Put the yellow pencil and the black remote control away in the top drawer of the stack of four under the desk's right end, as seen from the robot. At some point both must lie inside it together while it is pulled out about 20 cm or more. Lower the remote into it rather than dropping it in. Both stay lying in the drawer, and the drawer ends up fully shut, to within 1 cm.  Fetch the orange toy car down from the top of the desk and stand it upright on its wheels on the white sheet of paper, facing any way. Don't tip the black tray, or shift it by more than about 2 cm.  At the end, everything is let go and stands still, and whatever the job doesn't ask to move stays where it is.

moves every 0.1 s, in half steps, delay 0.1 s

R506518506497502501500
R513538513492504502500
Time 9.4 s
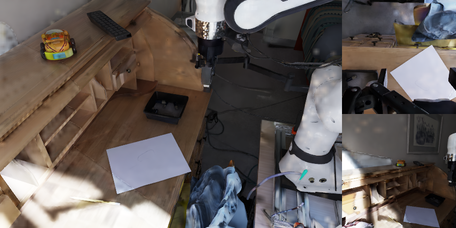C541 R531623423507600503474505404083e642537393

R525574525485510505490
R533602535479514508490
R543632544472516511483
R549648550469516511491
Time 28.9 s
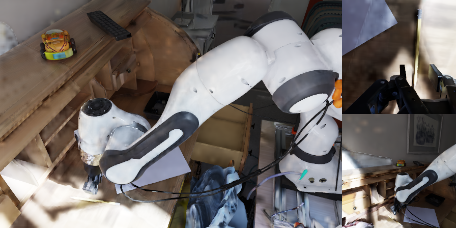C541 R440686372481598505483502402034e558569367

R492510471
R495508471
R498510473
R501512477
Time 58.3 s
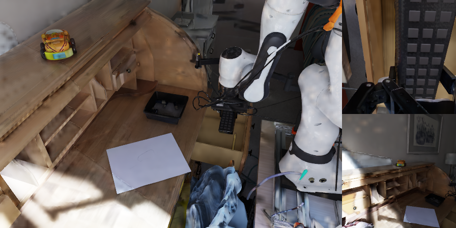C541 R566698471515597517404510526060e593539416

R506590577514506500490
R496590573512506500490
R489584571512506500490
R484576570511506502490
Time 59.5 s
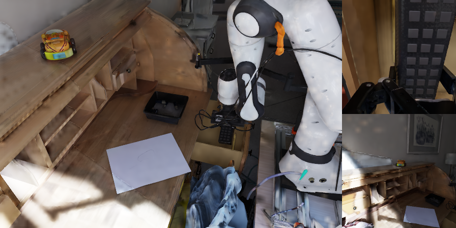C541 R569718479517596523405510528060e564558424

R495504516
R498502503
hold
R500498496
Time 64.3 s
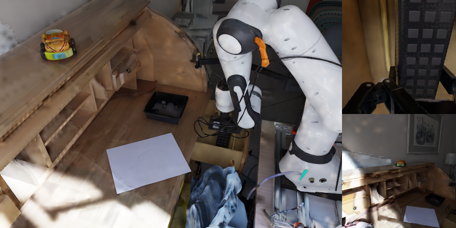C541 R568730481517596524405509529060e554571428

R498544503
R496546502
R497546501
R497546501
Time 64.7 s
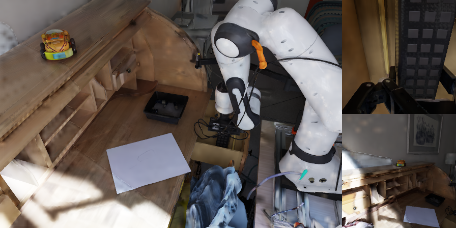C541 R568732482517595524405509529060e553574429

R499546502
R499548502
R499546502
R497546501
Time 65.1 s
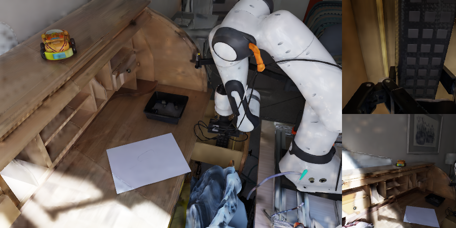C541 R568735482517595525405509529060e551576429

R497546501
R497546501
R498546499
R498546499
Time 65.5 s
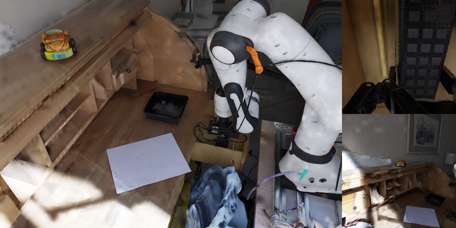C541 R568737482517595525405509529060e550579430

R499546497
R499546497
R499546497
R499542497
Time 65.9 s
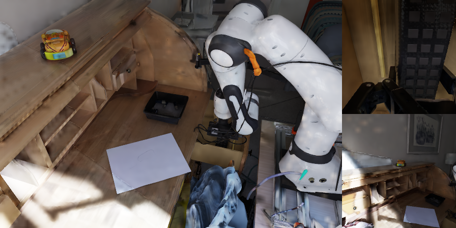C541 R568740482517595525405510529060e549581430

R499538497
R499534497
R499532497
R500500500500500500490
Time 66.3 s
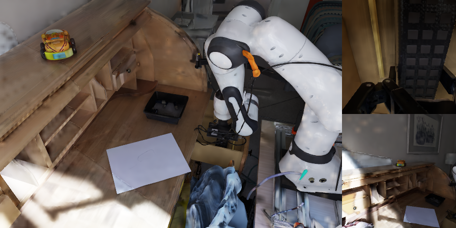C541 R568741482517595525405509529060e548583431

hold
hold
hold
R500500500500500500518
R500500500500500500518
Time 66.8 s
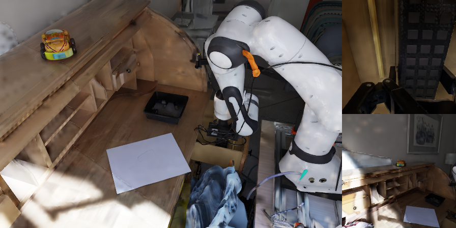C541 R568741482516596525405509530060e549583431

R500500500500500500518
R500500500500500500512
hold
hold
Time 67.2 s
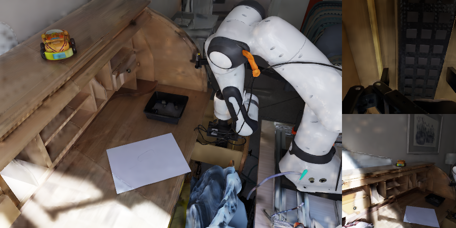C541 R567741482516596525405509530078e549583431

hold
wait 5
R501480498
R500458500
R501432498
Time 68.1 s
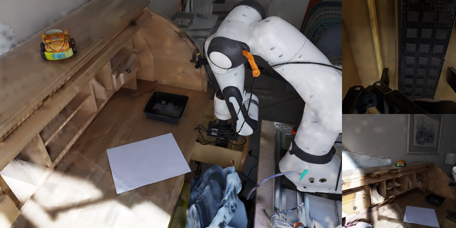C541 R568741483516595525405509529078e549582431

R500410493
R502396485
R504390479
R505384470
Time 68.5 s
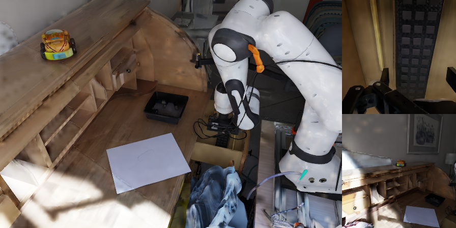C541 R567732485516595527405507530078e552574428

R507382462494500498500
R510384450489494498500
R512388439487488499500
R514404429477474499483
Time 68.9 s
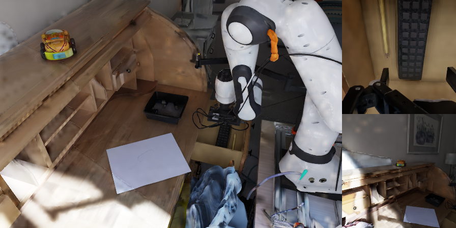C541 R567717484517595528405508530078e562560422

R517418421469462500483
R517436416461450502466
R517446421457442504476
R516452425456436506463
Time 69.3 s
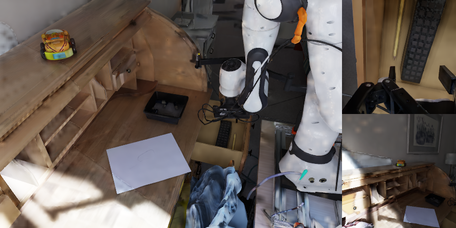C541 R569709474515597518401513511058e578547421

R518452433457434504469
R523456437460432501460
R526460436461430499470
R532468438464428496479
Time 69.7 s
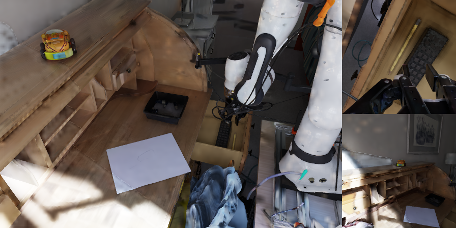C541 R571705465513599501404513476021e594540425

R538472439465428495488
R543478442468428491500
R549480445469428490500
R551482449470428488500
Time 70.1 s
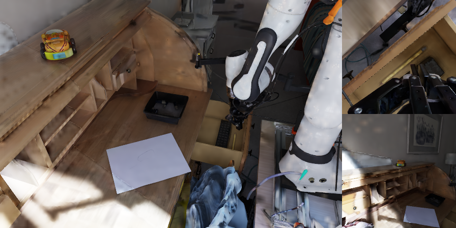C541 R577703458520598490419510442004e599538422

R555484454472428487500
R554488459475430487496
R553492460475432487514
R547502463479440489500
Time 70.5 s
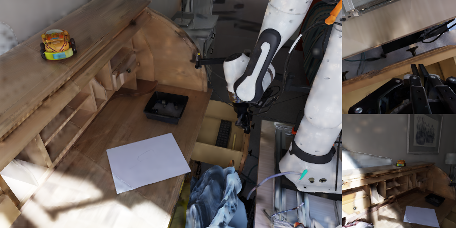C541 R584703452532594487445507417003e599538421

R542512467482450491500
R530526474485464493492
R524536480490476494486
R513532487492484497489
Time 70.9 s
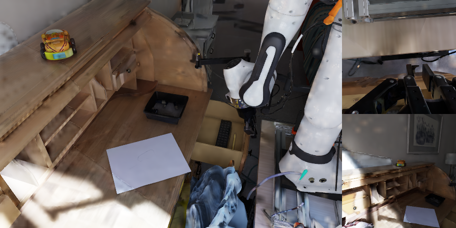C541 R591705448540591488465503406011e598539422

R504524493496490500500
R498514499497494501500
R493506503
R491502506
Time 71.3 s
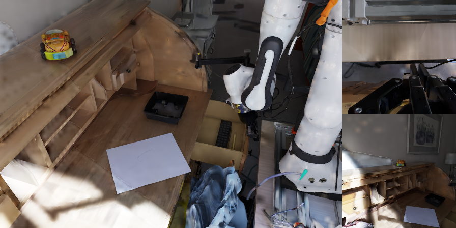C541 R593708446542590488469501405004e595540425

R491502506
R495502504
R497502501
hold
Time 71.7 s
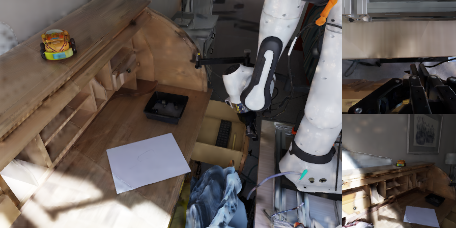C541 R592708447541590488470501405004e594541425

hold
hold
hold
hold
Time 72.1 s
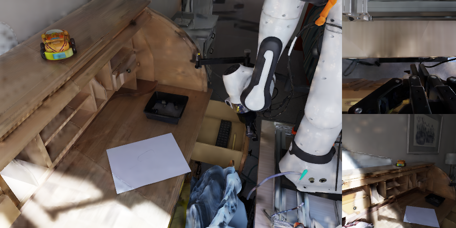C541 R592708446541590488471501404004e594541426

R500510500
R500518500
R500528500
R502532501
R502534501
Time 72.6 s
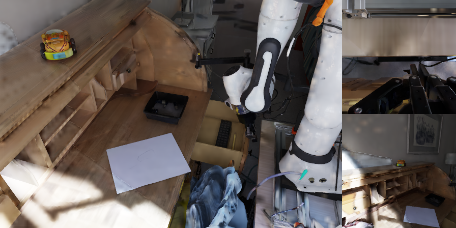C541 R591710446540591488471500404004e592542427

R503534502
R501530503
R498524503
R491518506503502499496
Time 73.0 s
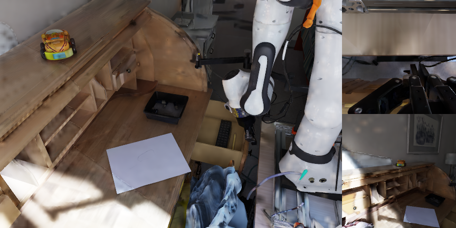C541 R592715446540591487471499404004e588545431

R484512507503502502514
R472508511504504505500
R455508514505504508500
R434506522505504510492
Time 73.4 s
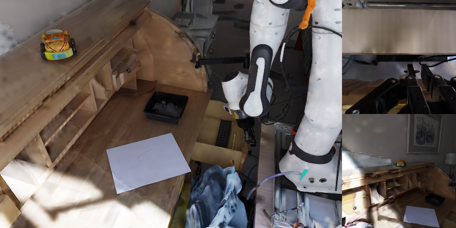C541 R591716447540591487472499404015e585547432

R416506528506504513486
R400506531505504518489
R391506531503502521500
R386506530502502523500
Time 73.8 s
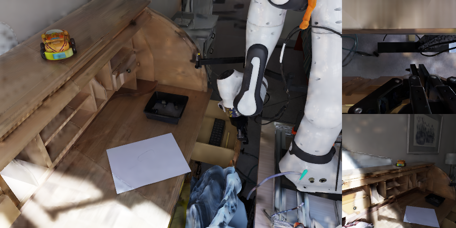C541 R582717450536593489471500404004e585547432

R385506532502502523500
R385506532502502523500
R385506532502502523496
R396506529502502520514
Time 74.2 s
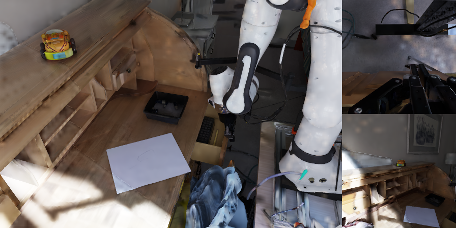C541 R568717454526596491471499404004e583548434

R409506525501502517500
R435504516501502513500
R458504511499502509492
R474502507498502506486
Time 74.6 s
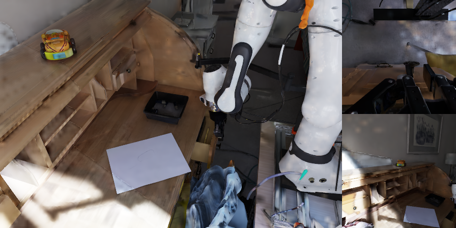C541 R557718457520598492471498404017e582550435

R483500504498502506489
R486500500
R484498499
R486498500
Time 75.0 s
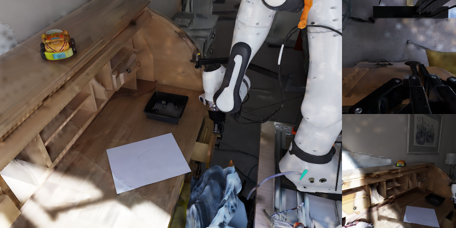C541 R556718458519598491471497404004e582551436

R488498500
R491498499
R496500500
hold
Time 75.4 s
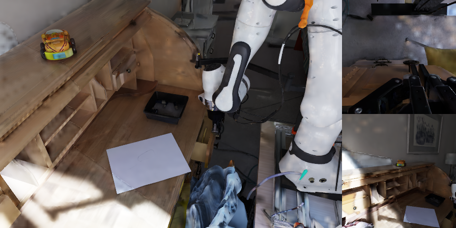C541 R554718458517598491470496405004e582551436

hold
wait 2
R520504494501500503496
R541510488501500506514
R550512484500500507500
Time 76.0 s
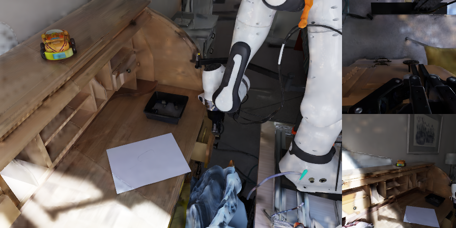C541 R554718458516598491471496405003e582551437

R561512482
R557512484498500503492
R551512487500500504486
R541518488500500504489
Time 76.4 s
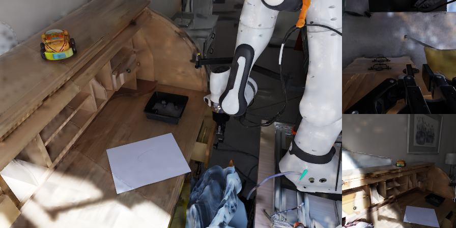C541 R558720457511599491470495405011e583552439

R535522489
R531536489498498506500
R525548490497498508500
R524548492497498508500
